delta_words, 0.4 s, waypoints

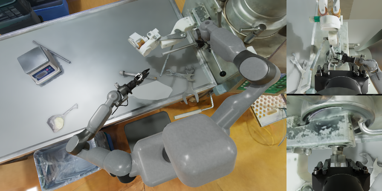R 394 941 643, 17 90 39, 32 32 -89, 46. L 35 910 404, 75 -1 66, -1 -100 0, 62. Camera 1212, 0 97 25, 100 0 0

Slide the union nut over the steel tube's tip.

R right 17 up 3 away 6 tipaway 5 cw 1 tipleft 1 close 19 L left 1 tipaway 0 open 1
